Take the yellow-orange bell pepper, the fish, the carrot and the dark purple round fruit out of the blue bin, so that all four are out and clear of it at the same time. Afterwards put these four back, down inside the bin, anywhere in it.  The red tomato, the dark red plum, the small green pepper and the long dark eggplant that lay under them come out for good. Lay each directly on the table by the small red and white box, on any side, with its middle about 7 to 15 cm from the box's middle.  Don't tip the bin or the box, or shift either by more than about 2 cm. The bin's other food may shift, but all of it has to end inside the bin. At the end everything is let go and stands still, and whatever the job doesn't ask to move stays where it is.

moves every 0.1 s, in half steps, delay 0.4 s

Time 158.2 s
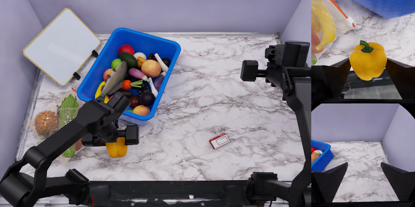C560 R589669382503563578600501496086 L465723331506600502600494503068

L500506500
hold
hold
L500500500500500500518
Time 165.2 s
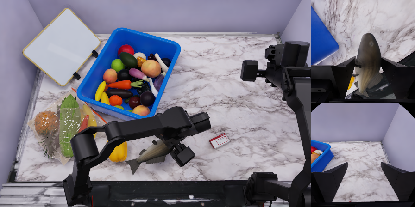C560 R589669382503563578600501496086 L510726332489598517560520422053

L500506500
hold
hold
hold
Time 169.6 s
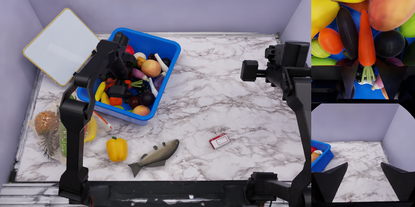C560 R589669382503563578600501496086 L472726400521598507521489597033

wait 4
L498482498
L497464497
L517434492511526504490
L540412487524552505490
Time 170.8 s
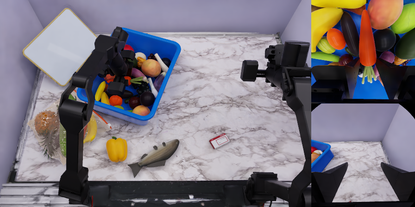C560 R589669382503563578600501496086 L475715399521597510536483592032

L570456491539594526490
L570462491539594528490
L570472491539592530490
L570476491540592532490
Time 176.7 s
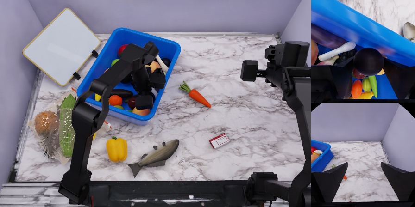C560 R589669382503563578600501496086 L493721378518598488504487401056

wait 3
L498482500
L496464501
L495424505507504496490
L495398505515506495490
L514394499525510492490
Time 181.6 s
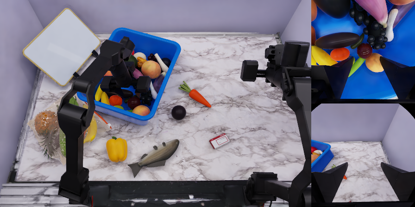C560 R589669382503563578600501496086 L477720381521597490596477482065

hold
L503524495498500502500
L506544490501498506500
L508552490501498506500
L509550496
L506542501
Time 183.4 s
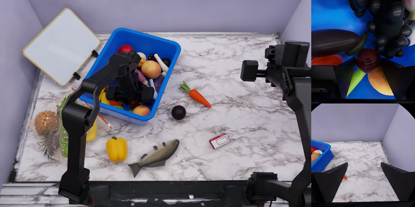C560 R589669382503563578600501496086 L479734380517598490597481483050

L498484500
L496466501
L502432500503502497490
L508408498507504496490
L526384496513508493490
L543376492518512490490
L568384485524516488490
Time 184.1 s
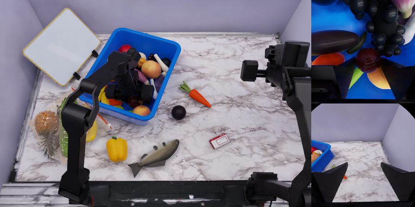C560 R589669382503563578600501496086 L479727380518598491597481483050

L584398481526518490490
L605434477525522492490
L619462474523524495490
L625502472520526498490
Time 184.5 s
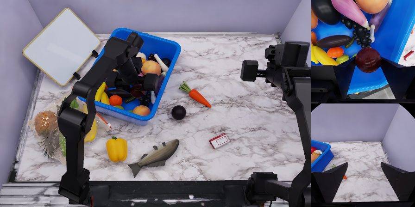C560 R589669382503563578600501496086 L487704379524597501594477473050

L629526471516524500490
L623550473513522503490
L619562474511522506490
L611576475510522506490
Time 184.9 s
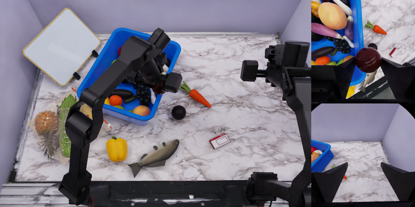C560 R589669382503563578600501496086 L511695374529595512586479454050

L603586477508520508490
L586594483506518507490
L573596488504514507490
L546582496503508503490
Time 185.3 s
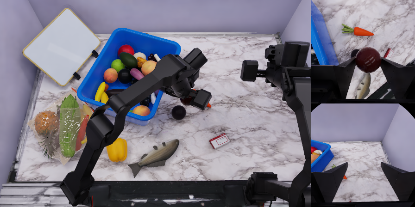C560 R589669382503563578600501496086 L535708368529595514578486439050

L527568500
L513546503
L507534505
L502518500
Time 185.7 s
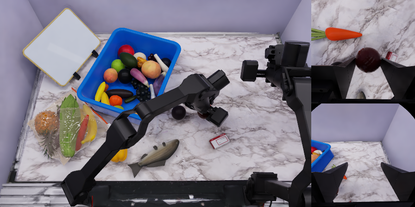C560 R589669382503563578600501496086 L549727364525596514572491431050

L500506500
hold
hold
hold
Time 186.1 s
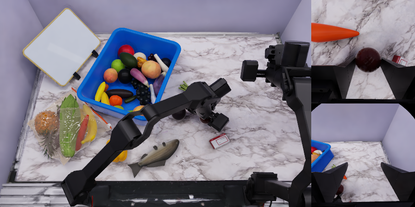C560 R589669382503563578600501496086 L551734365526595514572491431050

L500498500500500500520
L500500500500500500520
L495482497500500500519
L489466494
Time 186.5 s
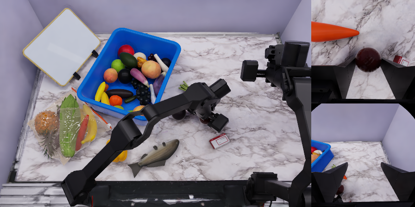C560 R589669382503563578600501496086 L551734365526596514572491431050

L470428492503500503500
L452404494506500507500
L423398505507498513500
L405404515510496518500
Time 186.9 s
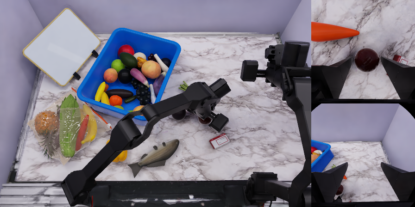C560 R589669382503563578600501496086 L550731364526596514572491431068

L390420520509494521500
L382430522507494521500
L377446525500492516500
L369458527495490513500
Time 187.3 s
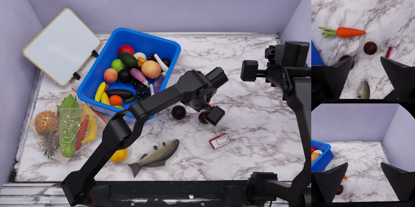C560 R589669382503563578600501496086 L536711365518597519573500432068

L365480528490488508495
L365498528487488507495
L367522530487486505500
L370538531489486507500
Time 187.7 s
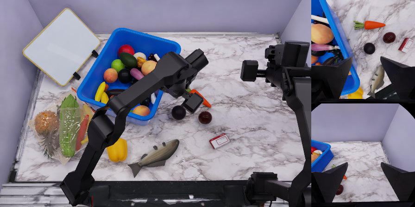C560 R589669382503563578600501496086 L512698371505598521576510436068

L375556528492486512500
L379566527496486517500
L402572522500488518500
L423574521502492518500
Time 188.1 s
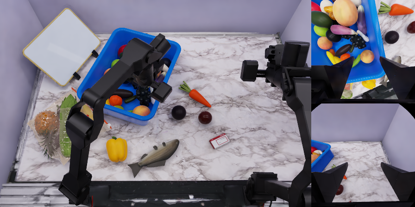C560 R589669382503563578600501496086 L484701377499599513582508443064

L456560514503496512500
L479546509
L495524503
L498508500
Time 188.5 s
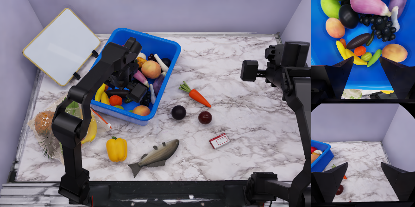C560 R589669382503563578600501496086 L464714382487599512585517450064

hold
hold
hold
hold
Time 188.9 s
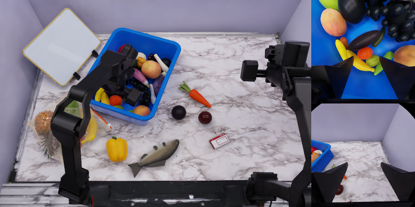C560 R589669382503563578600501496086 L461720383485598512584519450064

L495522503498500502500
L490542510499500504500
L490550510
L490548508501500504500
L491540504
L493536504
L496520501500500500460
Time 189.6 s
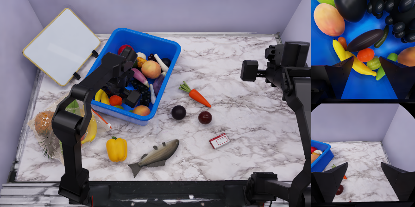C560 R589669382503563578600501496086 L460727384484598512584520450064

L500508500500500500460
L500500500500500500460
L500500500500500500460
L500500500500500500460
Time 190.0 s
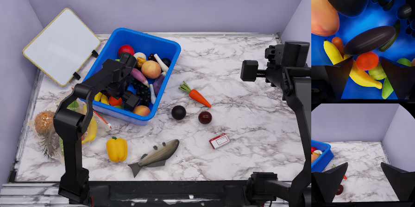C560 R589669382503563578600501496086 L458733385482598512584521450051

L500500500500500500460
hold
hold
hold
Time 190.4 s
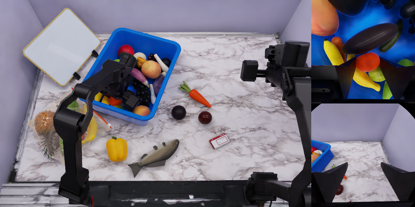C560 R589669382503563578600501496086 L458733385482598512584521450047

hold
L502482498
L503462497
L521426495
L535402492502498502490
L562386486
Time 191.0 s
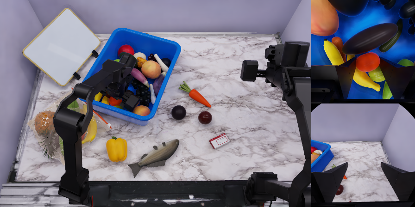C560 R589669382503563578600501496086 L458733385482598512584521450046

L578384481504498501490
L598396470509502494490
L608410462512504489490
L620438451514508480490
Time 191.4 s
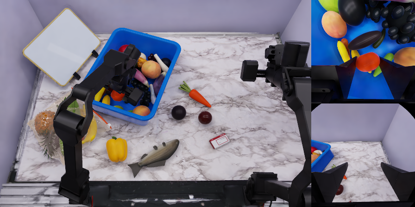C560 R589669382503563578600501496086 L465715383481597513584523450046

L626458441515510476490
L631484436511508475490
L633500436507504478490
L630528438501502485490
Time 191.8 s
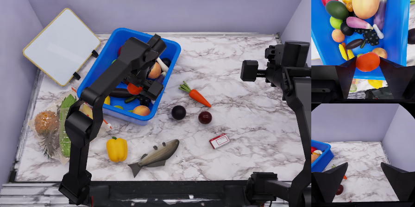C560 R589669382503563578600501496086 L486696376488597521584522450046

L627548443494500491490
L612576451489500498490
L601594457488500503490
L579610468489500507490
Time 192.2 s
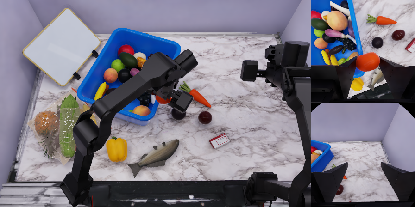C560 R589669382503563578600501496086 L513696363503596527584512447046

L564614475492498508490
L538596487495500505490
L521574495497500503490
L507552503
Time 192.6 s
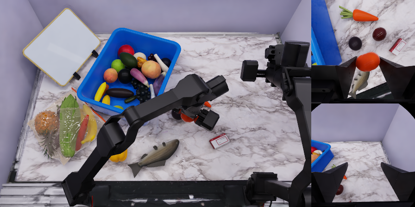C560 R589669382503563578600501496086 L533715354501598520584510446046

L503538503
L500520502
L500506500
hold
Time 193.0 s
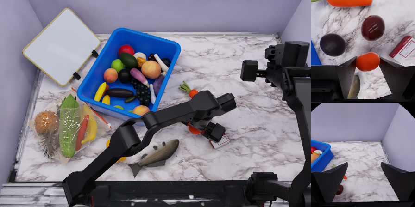C560 R589669382503563578600501496086 L538731352498599517584511447046

hold
hold
hold
L500500500500500500520
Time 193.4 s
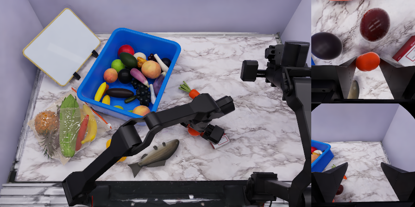C560 R589669382503563578600501496086 L538734352498599517584511447046

L500498500500500500520
L501478496500500500519
L501460494
L486426501502506498500
L471404507505512497500
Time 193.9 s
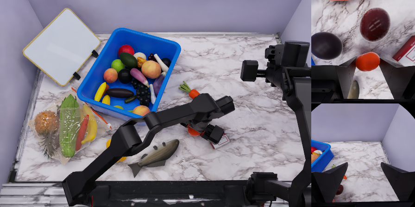C560 R589669382503563578600501496086 L538734352498599517584511447064

L443394527509524496500
L421398540511534495500
L402416555510540500500
L395428560509542504500
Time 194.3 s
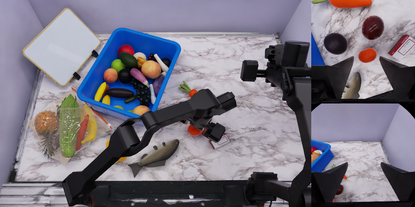C560 R589669382503563578600501496086 L536720352500598518582510444064

L387450562504546509500
L381466563501548512500
L377490566499548515494
L377502566497548515494
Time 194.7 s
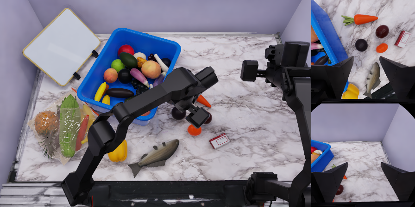C560 R589669382503563578600501496086 L518702363507597523565513425064

L377522566493548516500
L381534563491548516500
L386558560487544515500
L394572558483542514500
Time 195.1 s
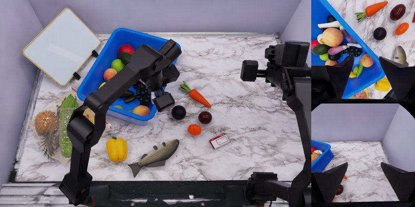C560 R589669382503563578600501496086 L494698376506598519536516408054

L416584545482534512500
L436584535486526509500
L467568518491514506500
L486550509497506503500
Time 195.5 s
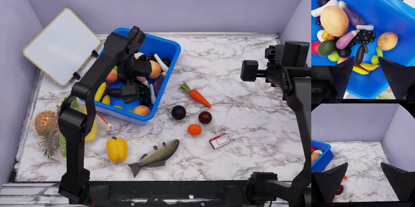C560 R589669382503563578600501496086 L471708388501600508505508400058

L497524503
L498508500
hold
hold
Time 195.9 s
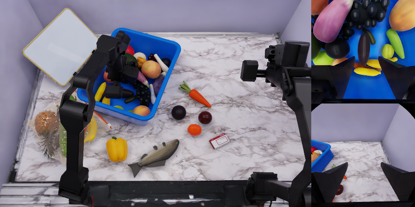C560 R589669382503563578600501496086 L462722392499600500492500400058

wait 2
L499520504498504500500
L500542508496506499500
L499550506496506499500
L499548504
L500540502
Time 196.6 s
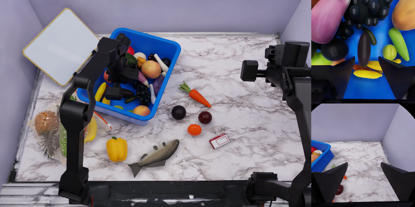C560 R589669382503563578600501496086 L462724393499600500492500400058

L500536500
L500520500498500498460
L500506500498500498460
L500500500500500500460
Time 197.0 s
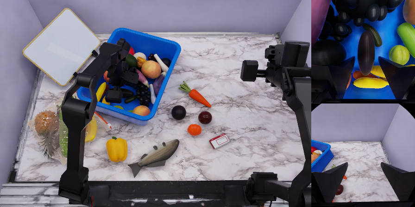C560 R589669382503563578600501496086 L462733394499600498489498401058

L500498500500500500464
L500500498500502500464
L502500500500500500464
hold
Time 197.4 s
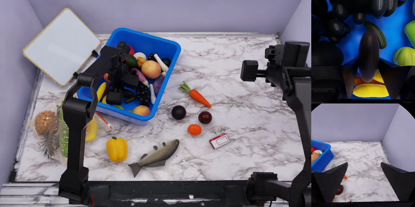C560 R589669382503563578600501496086 L462736394499600497489497401037

hold
hold
hold
L500482500
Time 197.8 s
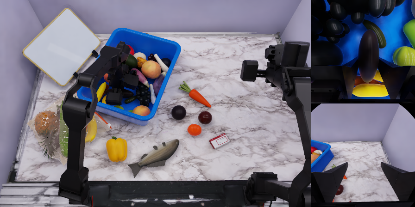C560 R589669382503563578600501496086 L462736394499600497489497401036

L500464500
L509432494
L517408486
L543392470505498497490
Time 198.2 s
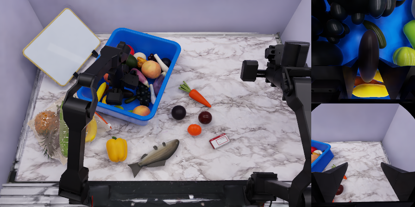C560 R589669382503563578600501496086 L462735394499600498489498401036

L559388454507496494490
L577400440509494496490
L585414432509494496490
L595434421511496495490
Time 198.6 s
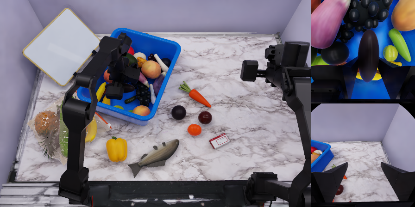C560 R589669382503563578600501496086 L465718391499600498489498401036

L598446417513496495490
L600466408511496495490
L602480406511496495490
L601496404505498495490
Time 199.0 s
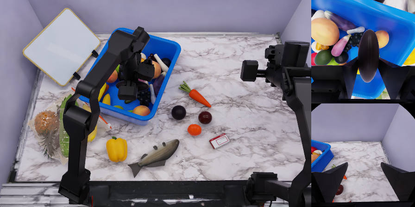C560 R589669382503563578600501496086 L483700378503600506493506400036

L603504403501498494490
L602518406495496495490
L602528406491498496490
L599544410487496499490
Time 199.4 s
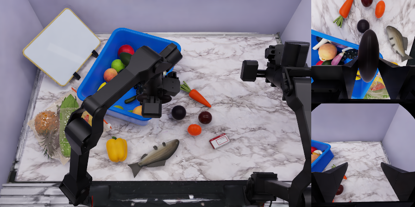C560 R589669382503563578600501496086 L504695359505599514495515401036

L598556415486496501490
L589574421487496505490
L584586426489498507490
L570596437491498506490
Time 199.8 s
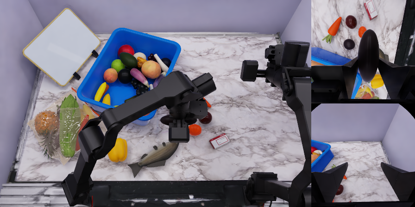C560 R589669382503563578600501496086 L524701340507599510497510401036

L560600448493498508490
L536588469495498505490
L521572483
L507552494
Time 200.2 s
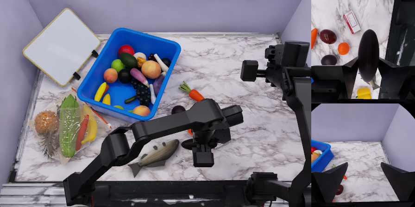C560 R589669382503563578600501496086 L540718325503600503498503400036

L504538499
L500520500
L500506500
hold
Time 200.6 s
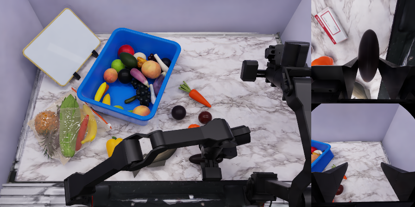C560 R589669382503563578600501496086 L545733321501600501499501400036

hold
hold
L500498500500500500520
L500498500500500500520
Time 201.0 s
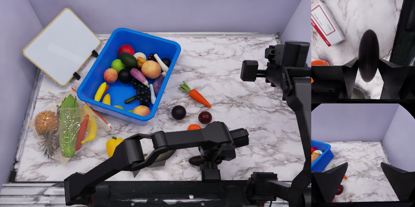C560 R589669382503563578600501496086 L545735321501600500499500400036

L500478500500500500519
L498458500
L478426513502492500500
L459404526503484497500
L431402548505470497500
L411410561505462497500
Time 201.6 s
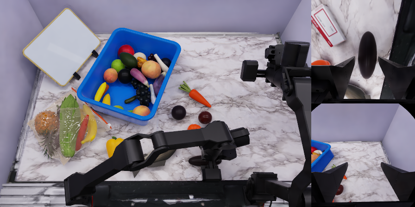C560 R589669382503563578600501496086 L545731321501600501499501400054

L397428570503456497494
L391438573502454500494
L386450577505452503475
L382460579505450505483
